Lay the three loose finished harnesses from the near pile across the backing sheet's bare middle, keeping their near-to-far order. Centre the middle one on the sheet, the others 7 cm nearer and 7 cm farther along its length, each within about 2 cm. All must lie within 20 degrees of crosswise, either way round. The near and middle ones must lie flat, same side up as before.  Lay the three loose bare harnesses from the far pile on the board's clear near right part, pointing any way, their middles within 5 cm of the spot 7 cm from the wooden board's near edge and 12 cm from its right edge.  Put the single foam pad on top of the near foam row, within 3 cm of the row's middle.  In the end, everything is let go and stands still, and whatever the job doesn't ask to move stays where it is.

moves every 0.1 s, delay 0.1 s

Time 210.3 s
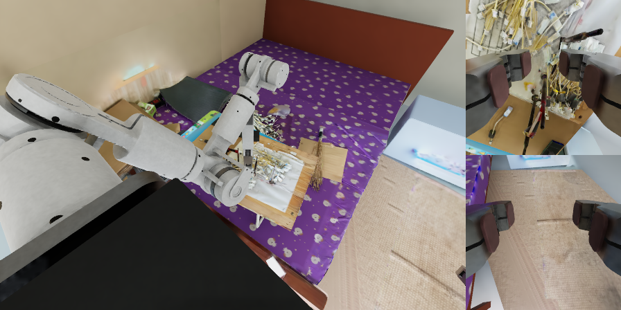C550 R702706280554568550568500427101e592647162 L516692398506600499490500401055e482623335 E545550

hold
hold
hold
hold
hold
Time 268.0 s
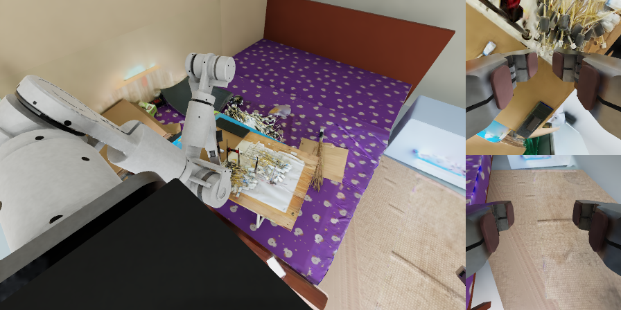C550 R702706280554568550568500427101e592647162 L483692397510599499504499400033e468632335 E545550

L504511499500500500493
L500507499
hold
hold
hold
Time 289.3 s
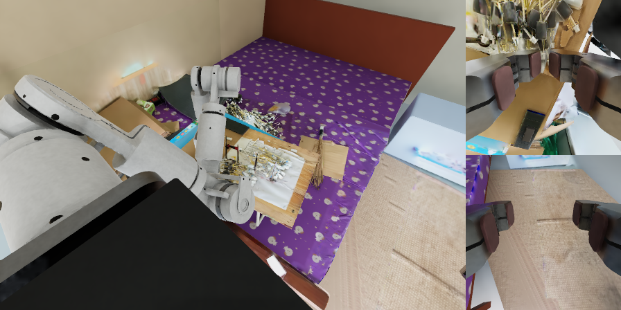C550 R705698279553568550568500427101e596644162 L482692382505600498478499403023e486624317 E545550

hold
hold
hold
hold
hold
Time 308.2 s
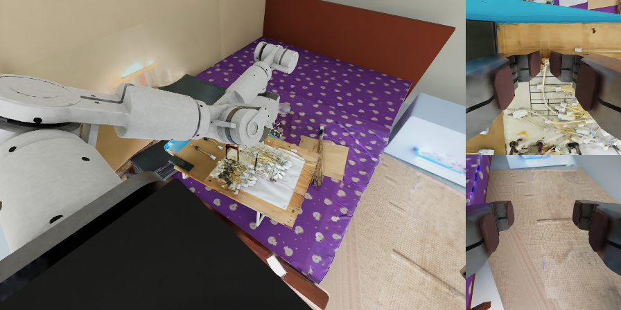C550 R705698279553568550568500427101e596644162 L533693438506599509586499449025e492594354 E545550

hold
L501500500
hold
L502500500
L502501500
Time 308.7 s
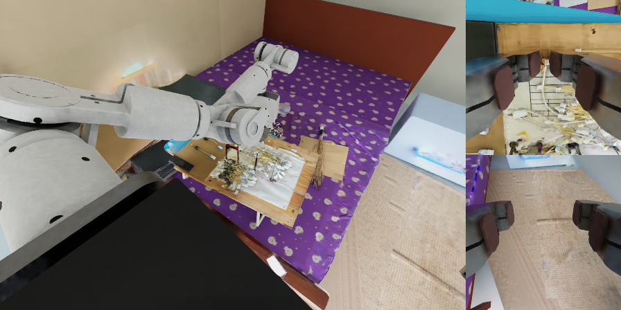C550 R705698279553568550568500427101e596644162 L533693438506599509586499449025e492594354 E545550

L502501500
L501502500e495506503
Le493507504
L498502501
L499503500
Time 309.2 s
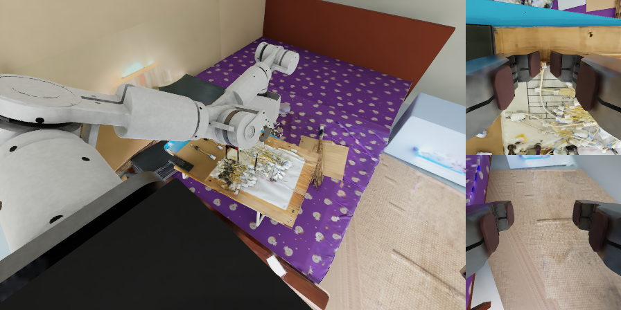C550 R705698279553568550568500427101e596644162 L534693439507599510586499449025e490595356 E545550

hold
L501501500
L501502500
hold
hold
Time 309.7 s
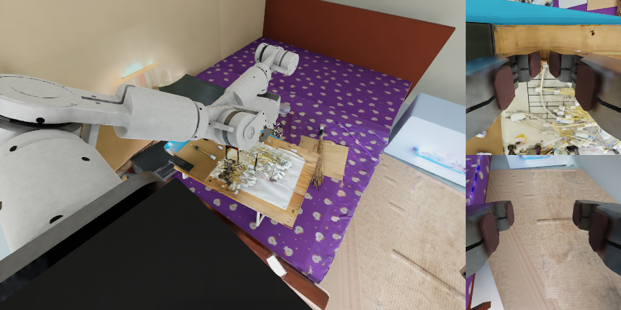C550 R705698279553568550568500427101e596644162 L534694439506599510586499449024e490595356 E545550

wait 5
L500501500500500500492
L500501500500500500492
L499501500
L500501500
Le495504503
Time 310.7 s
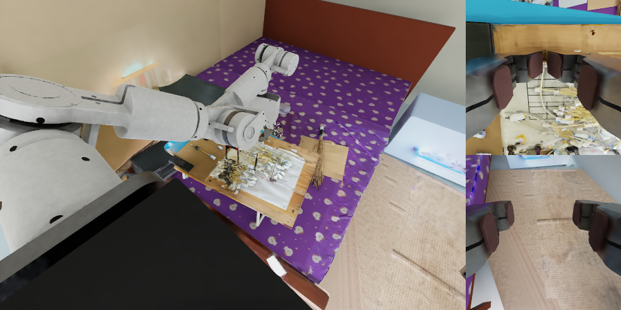C550 R705698279553568550568500427101e596644162 L534694439506599510586499449016e490595356 E545550

Le495504503
L498502501
hold
hold
hold
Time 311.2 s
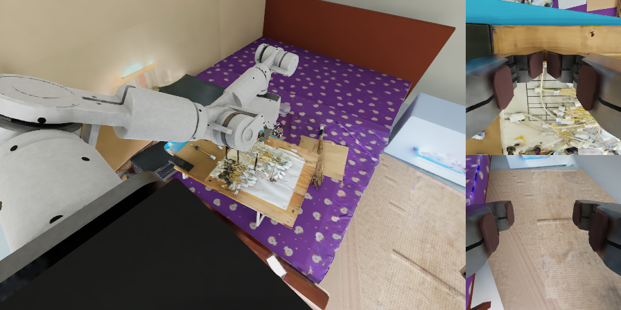C550 R705698279553568550568500427101e596644162 L534694439507599510586499449016e489596356 E545550

hold
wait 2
L500499500
L500497500
L499498498
L498499497
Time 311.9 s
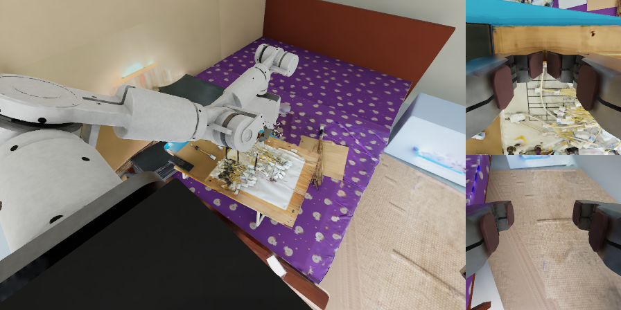C550 R705698279553568550568500427101e596644162 L534694439507599510586499449016e489596356 E545550

L498499497
L498499496
L498497497
L498495498e495506502
L499493499e494504503
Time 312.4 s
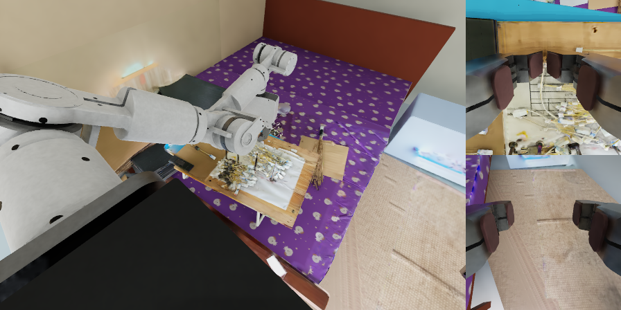C550 R705698279553568550568500427101e596644162 L532693438506599510587499450016e489598355 E545550

L498492500
L499490500
L500489501
L500494501
L500498501
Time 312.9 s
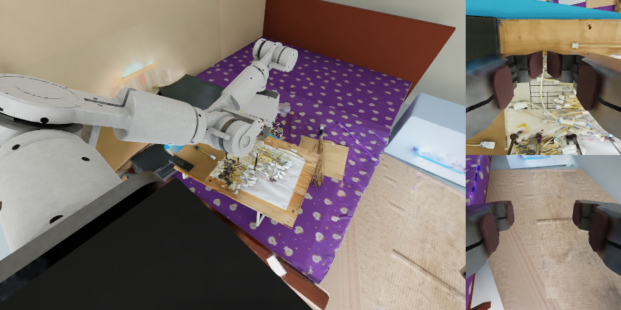C550 R705698279553568550568500427101e596644162 L532689437507599509586499450016e488598356 E545550

hold
hold
L502485495500507500500
L503471490500514500500
L505458487500520500500
L505449486500524500500
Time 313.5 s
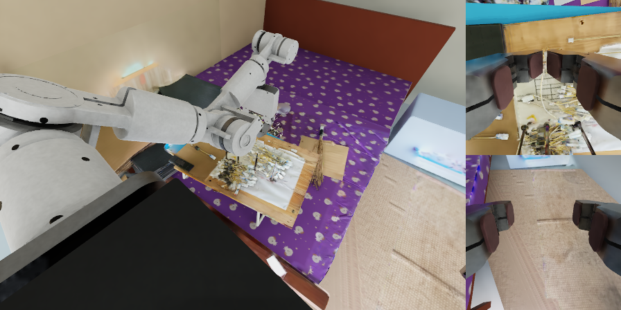C550 R705698279553568550568500427101e596644162 L531681434507599508578500438016e488597356 E545550

L507445484501526499500e499488511
L508447481501527499500e498487511
L508455472500527500500
L512460465500527500500
L514471457501524500500
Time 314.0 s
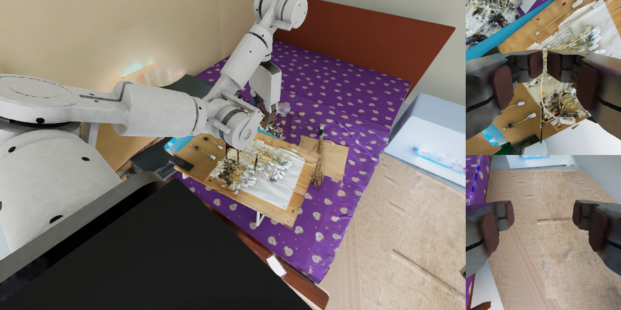C550 R705698280553568550568500427101e596644162 L535655422511599503538499407016e490591359 E545550

L516480451501521499500e506509489
L517490449500520499500e504514488
L515498448500519500500
L516500447500517500500
L517501445500518500500
